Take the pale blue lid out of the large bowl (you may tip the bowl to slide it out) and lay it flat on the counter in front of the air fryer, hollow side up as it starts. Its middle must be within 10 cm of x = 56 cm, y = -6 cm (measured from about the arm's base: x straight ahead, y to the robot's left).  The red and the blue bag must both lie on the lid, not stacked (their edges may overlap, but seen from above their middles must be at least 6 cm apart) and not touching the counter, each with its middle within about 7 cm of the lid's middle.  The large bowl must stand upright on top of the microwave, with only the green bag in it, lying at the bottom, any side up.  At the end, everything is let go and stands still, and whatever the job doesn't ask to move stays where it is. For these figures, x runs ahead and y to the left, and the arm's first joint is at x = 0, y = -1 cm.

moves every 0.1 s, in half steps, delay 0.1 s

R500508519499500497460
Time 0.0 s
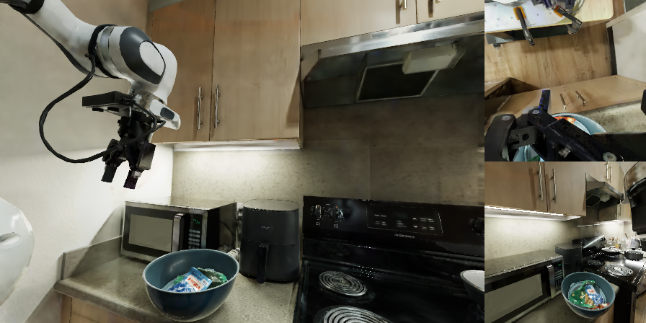C496 R430512358481597486414491550089e420442250

R497516538499502494460
R496534576499504487460
R495546608497506482464
R495556642496508476474
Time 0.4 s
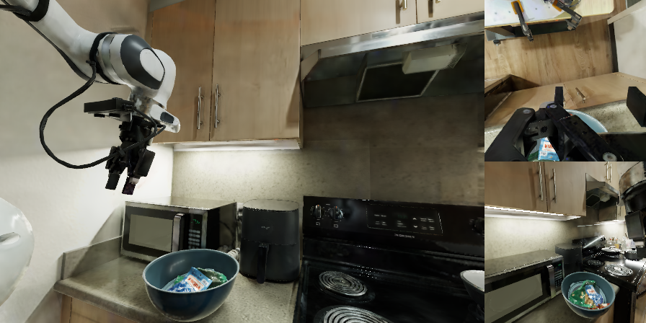C496 R429515362484598487414492550061e420440254

R495564663494508472484
R497568679494510472495
R497570686494510472500
R497570690494512472500
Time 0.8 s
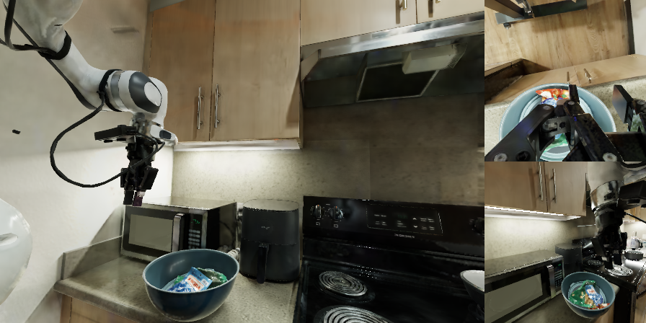C496 R428525383497599486415505552040e423435274

R496570692494512472500
R494572695496512473500
R493572697496512476500
R496588688498512477500
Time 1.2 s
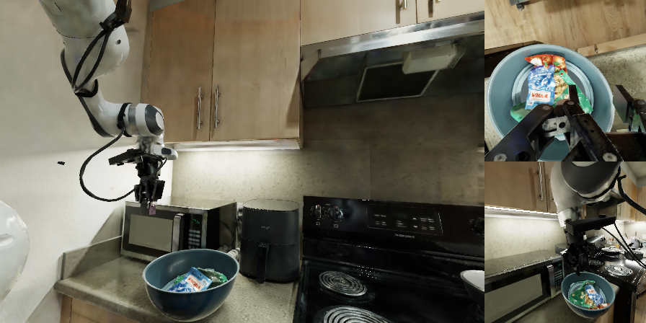C496 R427535407512598484419519555041e430437302

R501604676497512479500
R513624639496510483500
R524636611496510488500
R531622574497508493500
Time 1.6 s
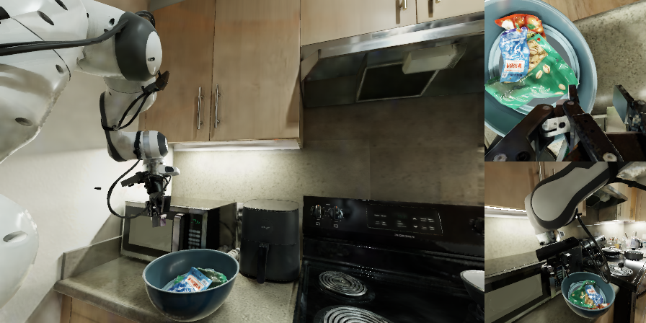C496 R428552429521596483423527557041e436448328

R531604555500506496500
R521558537
R512522526505502496500
R503496521505502496500
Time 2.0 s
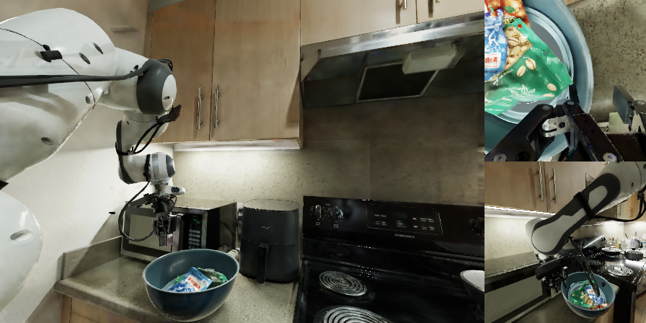C496 R432569435521596480424529558041e439457339

R503486518505502496500
R502488515505502496500
R504492512503502495500
R505494508
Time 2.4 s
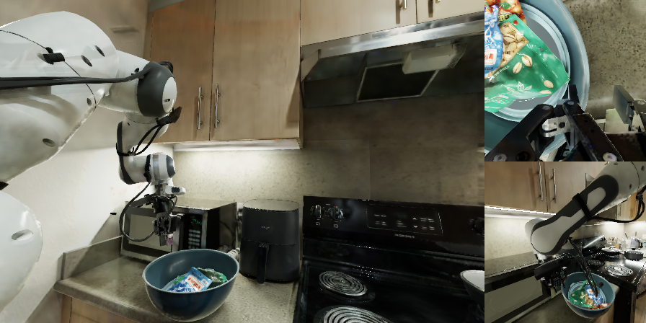C496 R432568437522596481425529559041e439458340

R504496505
R503498502
R503500499
hold
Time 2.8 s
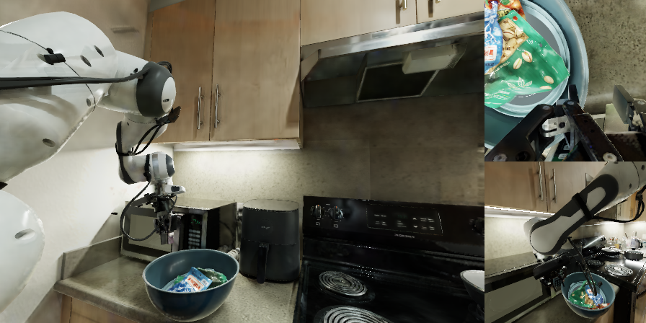C496 R432568438523596482425529560041e438458340

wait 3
R504520493
R509538489
R516558486
R518574483
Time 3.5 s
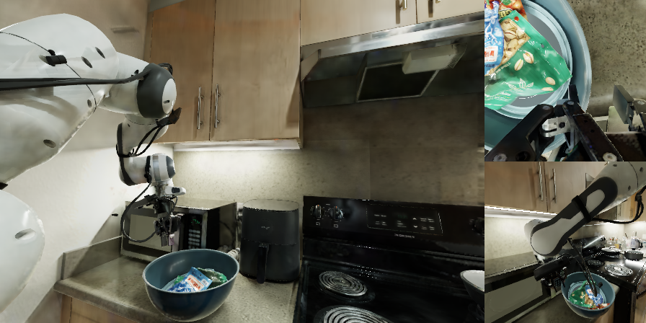C496 R433571436524595480426531559041e439459341

R516568486
R510558488
R508542491
R505534492
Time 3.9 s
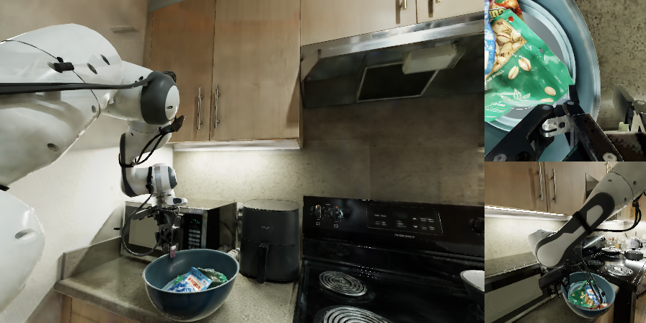C496 R436580435524595480426531559041e440461343

R503522495
R502512497
R499506497505500503460
R499504497505500503460
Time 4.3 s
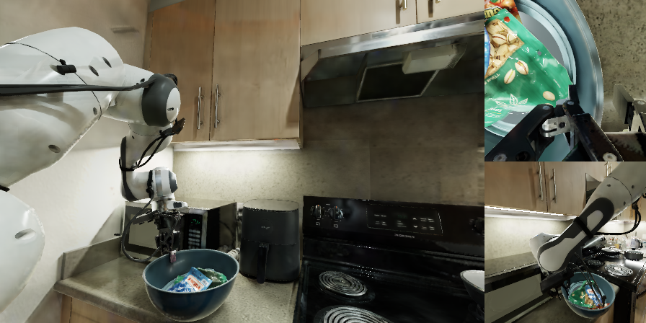C496 R436583434524595480426531559038e440462344

R499504497505500503462
R499504497503500502473
R500502496503500502483
R500498496503500502493
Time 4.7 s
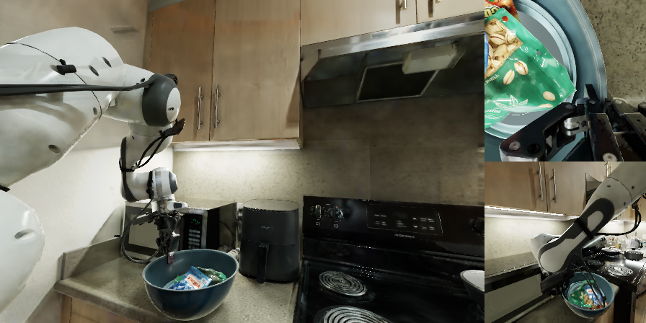C496 R436583435524595481426530559006e440461343

R499500494502500501495
R498500496502500501495
R498500496499500502495
R498500496
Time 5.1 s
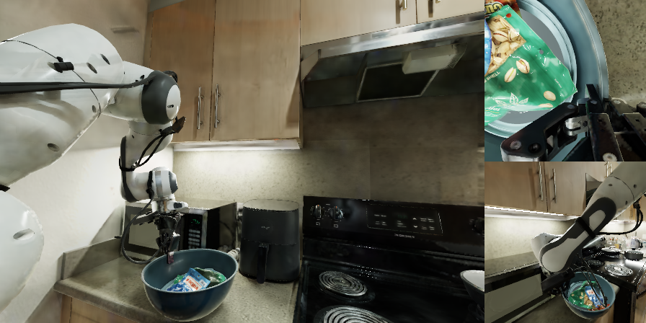C496 R436583434523596482425529560006e440461343

hold
hold
hold
R498500496
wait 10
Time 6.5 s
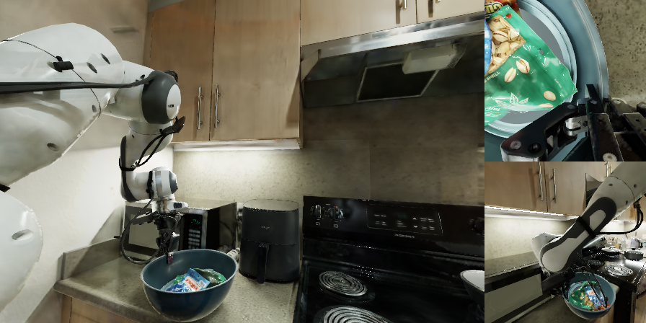C496 R436583434523596481425530560006e440460342

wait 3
R497484493499498497495
R493466486496498495495
R472460470497490493495
R453452455498480492495
R423448432500466493495
R402444411503456492495
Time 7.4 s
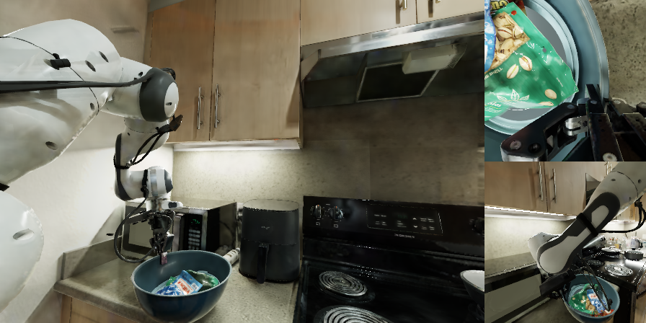C496 R428582428523595479422531554006e438458340

R393446403505442492495
R394448406508432491495
R413454421511422490495
R431460437513418491495
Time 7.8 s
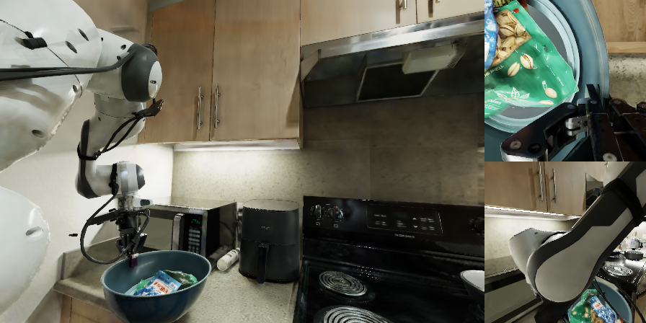C496 R407578413528595485409531528006e432450331

R446466454512416493495
R452468464513416494495
R450470470512416496495
R446470473512416496495
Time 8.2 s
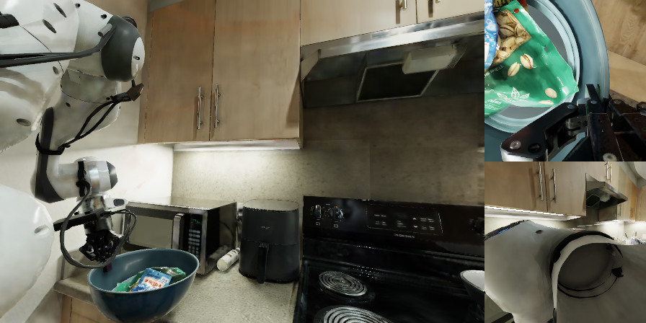C496 R396578403531595498405530490006e427445323

R442468472512416496495
R440466476514414497495
R433466493515414495495
R428468509517414496495
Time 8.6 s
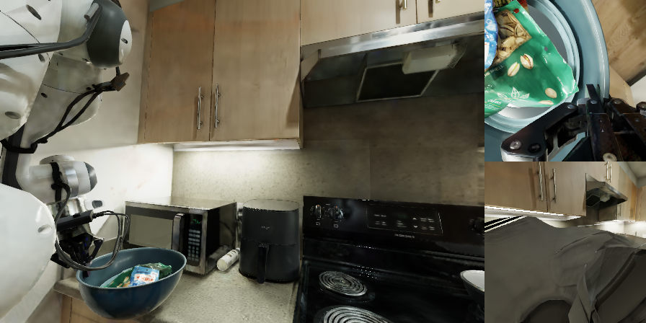C496 R386578396528596510416529454006e425442317

R429472552515424498495
R430476588514434497495
R444486599513452499495
R448500600512464500495
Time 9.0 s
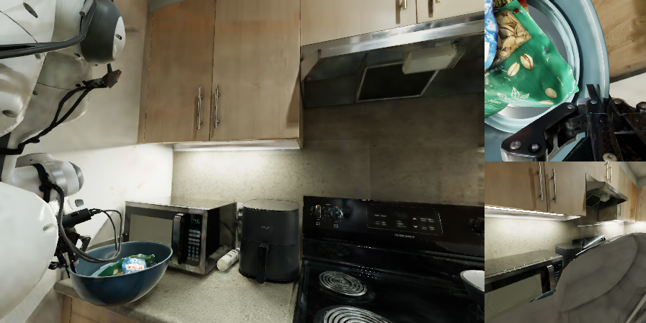C496 R377577400524595521436532430006e424442317

R460514581509478501495
R470522562508486503495
R476520549508490503495
R477514543511492502495
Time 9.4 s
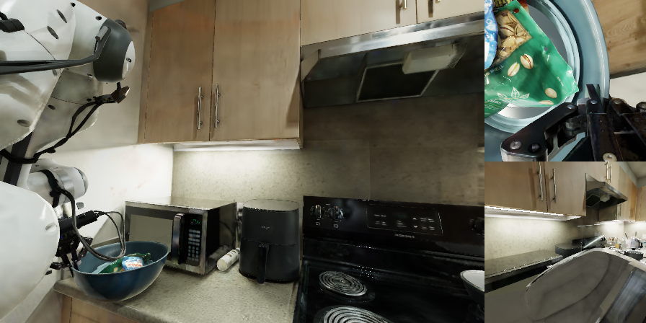C496 R375582404522595522440531426006e424445324

R479502541511494502495
R478498534511496502495
R481498530510496504539
R481498530510496504539
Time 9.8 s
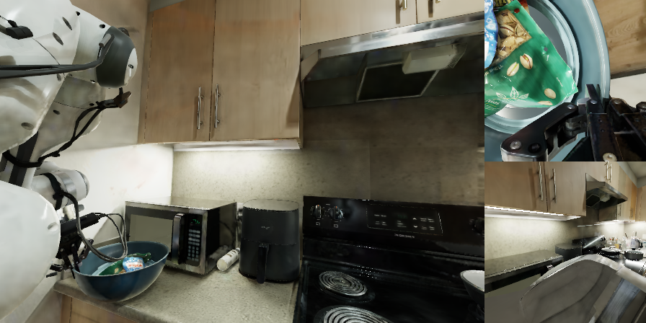C496 R375583406523595523442532425007e424447326

R481498530510496504537
R481498530510498504527
R483498523508500503518
R489500514505500503508
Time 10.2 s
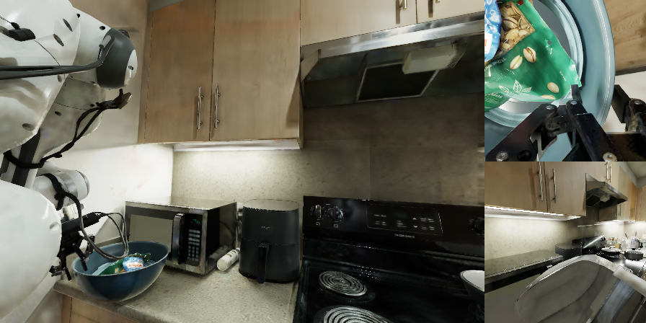C496 R374582408522594525443534425040e424447326

R493500507
hold
hold
hold
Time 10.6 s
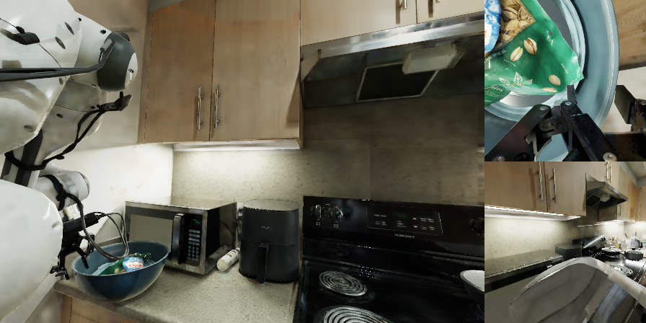C496 R372583410521594527443534426045e423448327

hold
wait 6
R496474491500500500540
R489450484500500500540
R503412492500500500540
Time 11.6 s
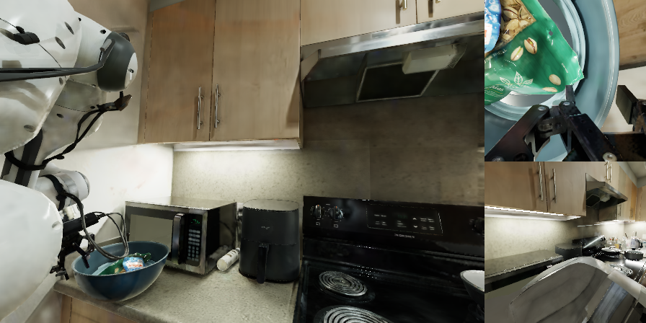C496 R372582410520594527442534426052e424447326

R523384501498500499532
R575388531490498501523
R617406558482496505514
R646446577466496516500
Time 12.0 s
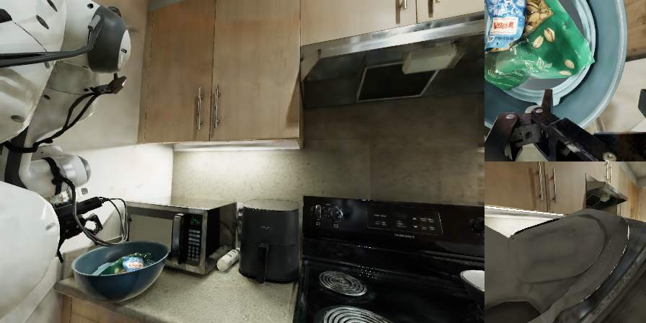C496 R376566415518595526440532426089e426443320

R653478588454494527500
R640500589447492535500
R621512589445492541500
R584520577451492540500
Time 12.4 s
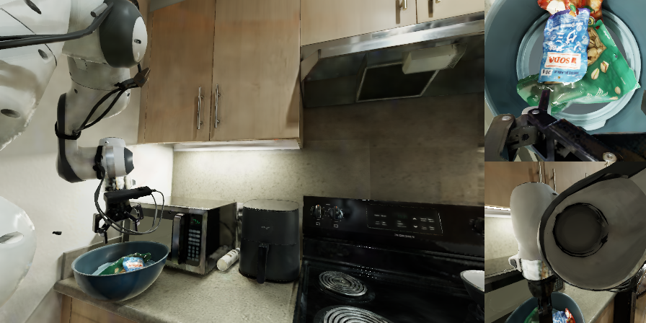C496 R399562426509599509438512423089e433444321

R554520568457492537500
R517516544470492528500
R489510524482492521500
R476502508489492514500
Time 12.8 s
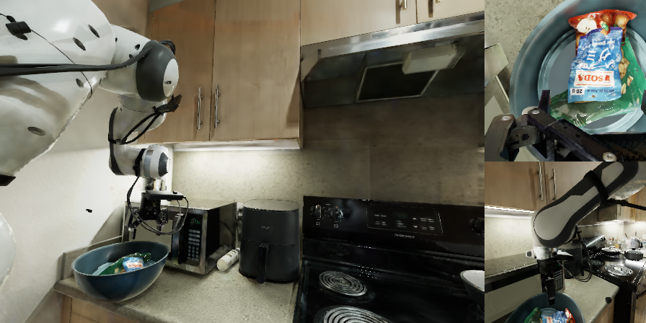C496 R412565436495599491438490422089e442452333

R475496498492492512500
R477492495494492510500
R480492494495494508500
R486494496496496507500
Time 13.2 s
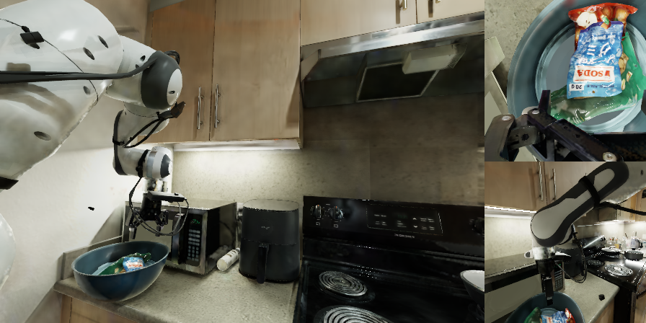C496 R411565436493599489439487422089e443454335

R492498497497496505500
R496502500
hold
hold
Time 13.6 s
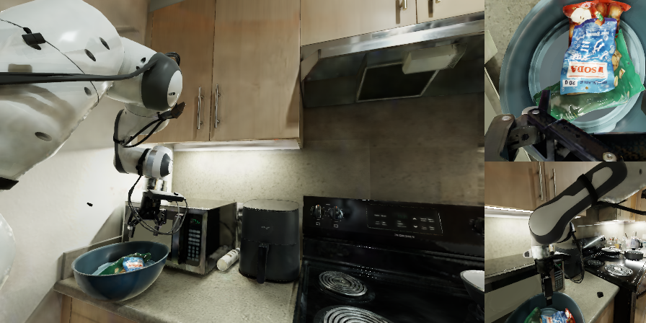C496 R409564436491599487442484420089e443454336

hold
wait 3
R508518488501508498500
R511538479501516498500
R517570463501528498500
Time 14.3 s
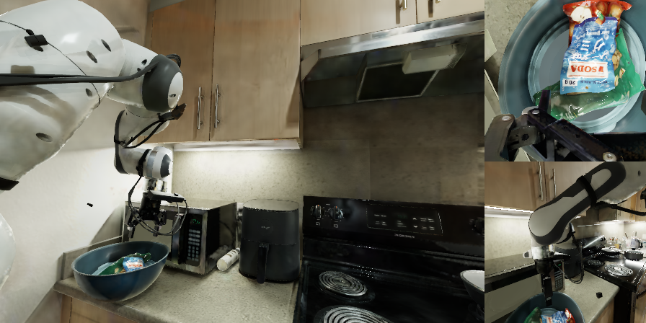C496 R409565435490599487441483421089e444455336

R521596452501538498500
R517602454501534498500
R513598458502528497500
R504586472504520498500
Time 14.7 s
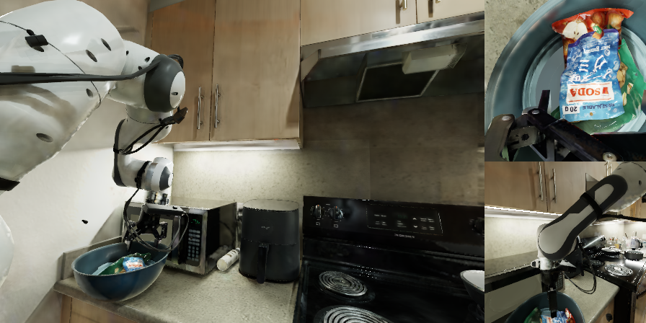C496 R411579429488598487431482430089e445456337

R500578481504514498500
R498564489505508496500
R499552494505506496500
R499544497504506493500
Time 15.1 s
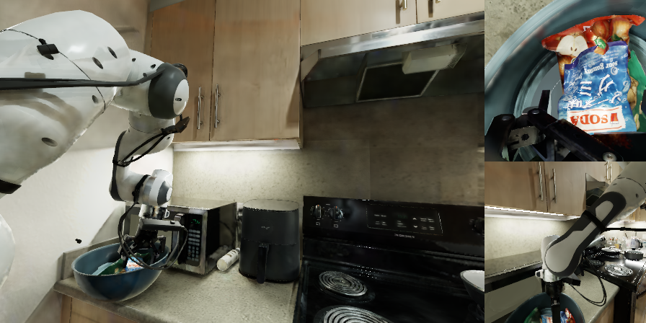C496 R410589427486598487429480433089e446458339

R504540498504504493500
R506530499505504492500
R507520500505504492500
R509512501505504492460
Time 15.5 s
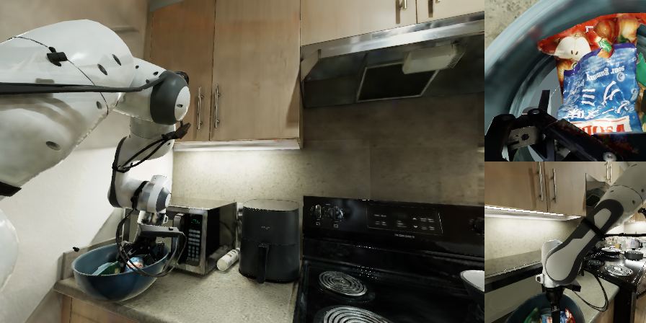C496 R409592426485598487429480433089e446460341

R509508501505504492460
R509508501505504492460
R509508501505504492460
R510508499504504493460
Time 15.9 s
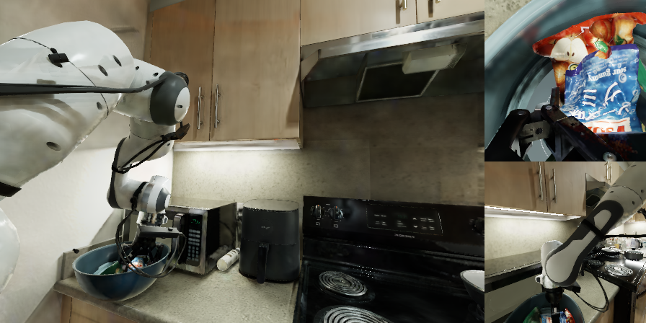C496 R409593427486598487428481433073e446460341

R508506498503502495460
R508504495502502497460
R506504494
R506504494
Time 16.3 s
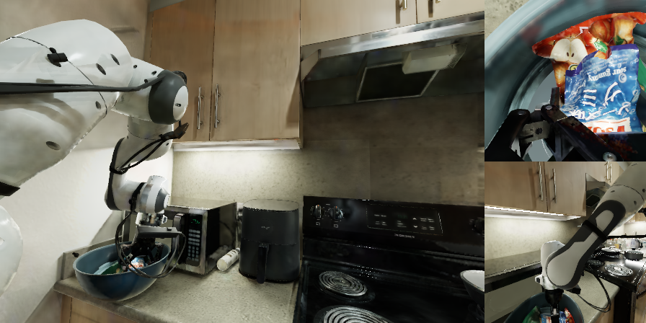C496 R410593427488599489427484434073e445460341

R506504494
R506504494
R506504494
R506504494
R506504494
R506504494
R506504494
R506504494
R506504494
R506504494
R506504494
R506504494
R506504494
R506504494
R506504494
R504488493
R504472493
R504440493
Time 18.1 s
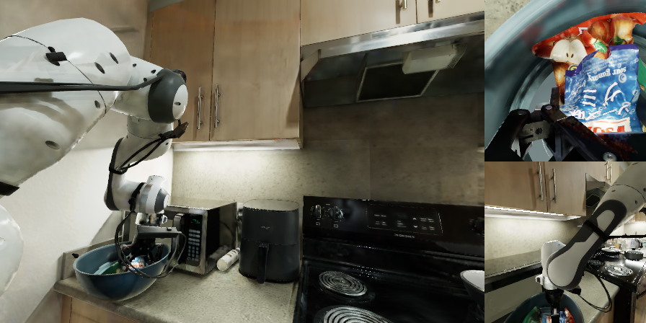C496 R410593427489599490426485434073e445459340

R503412495
R513366491497502501490
R518332487496508500490
R560344477494526494490
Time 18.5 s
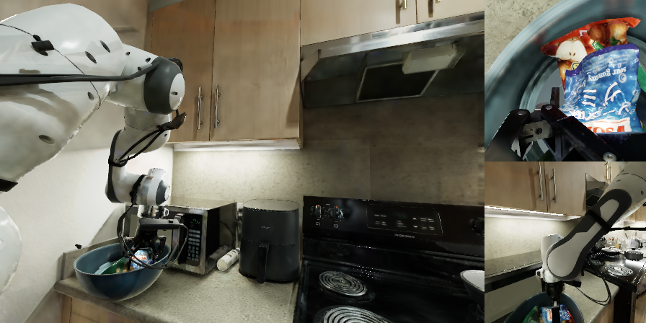C496 R413584428491599491425487435073e444455336

R600370467493544488490
R635418456492560483490
R654456449490568482490
R658488447490572482490
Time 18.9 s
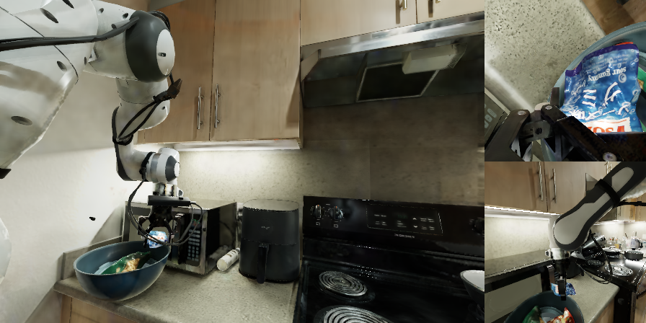C496 R430567426498600492412495453073e442447326

R656506450491570480490
R619556459492556483490
R578600471493540488490
R529640488496522495490
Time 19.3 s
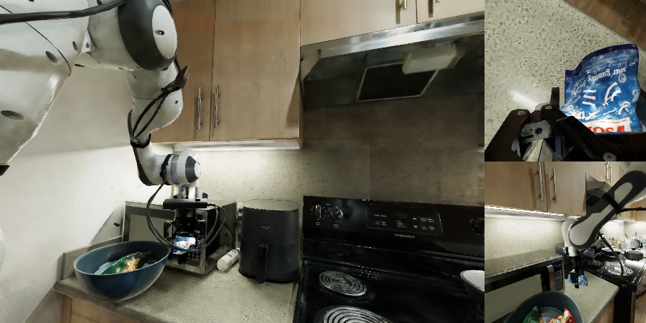C496 R455571419506599488401504486073e445446324

R500666500497512501490
R485656509
R481636514
R485594519
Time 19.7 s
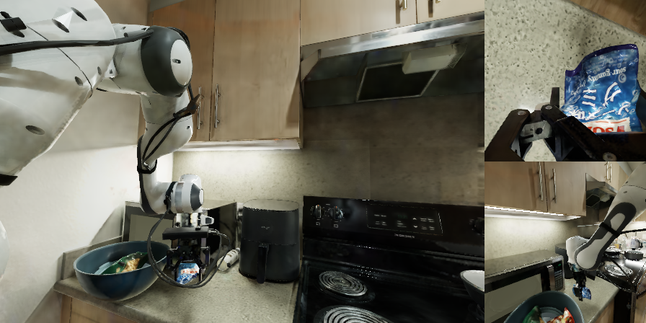C496 R458597415507599486400506494073e450454333

R490560522
R493534526
R493522526
R494512525
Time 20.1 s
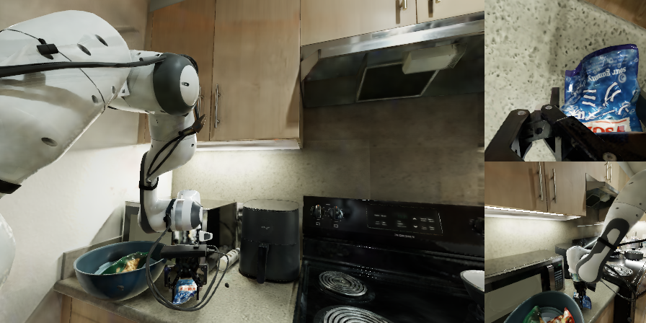C496 R458606415507599486400506494073e452459339

R493508522
R493502522499500502514
R492500521499500502514
R492500521499500502514
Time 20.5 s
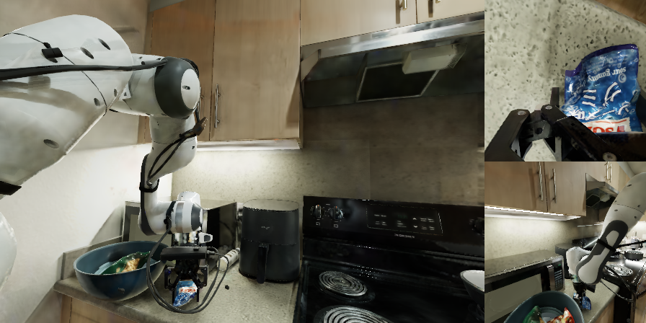C496 R458606416507599486400506494079e452460340

R493500519499500502508
R493502515
R493502507
R494500501
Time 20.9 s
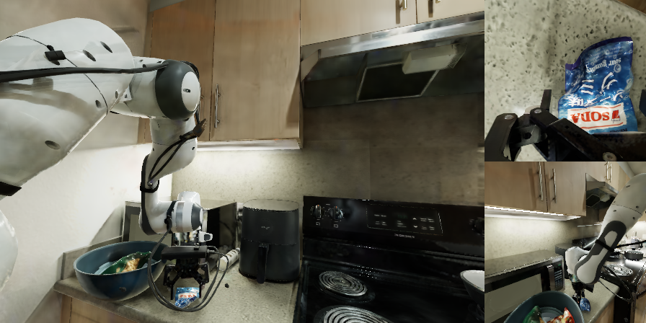C496 R458607418507599487400506494087e452461340

R497498498
R497496498
R499496497
R499498497
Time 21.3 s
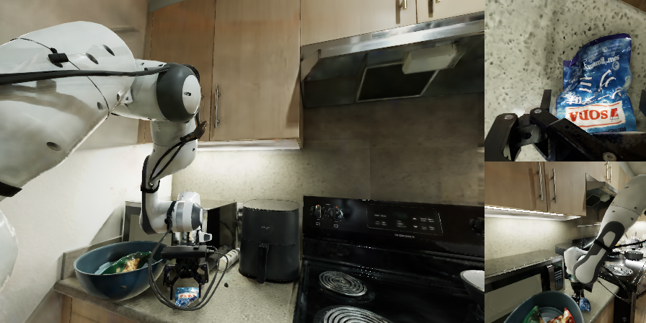C496 R457607418507599486400506493087e452461341

hold
hold
hold
hold
hold
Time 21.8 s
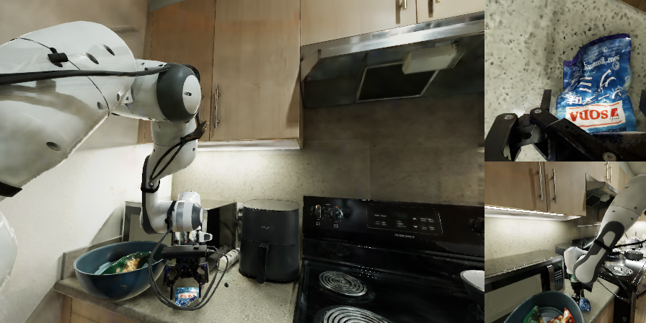C496 R457607418506599486400506494087e452461341

hold
R498500496
hold
hold
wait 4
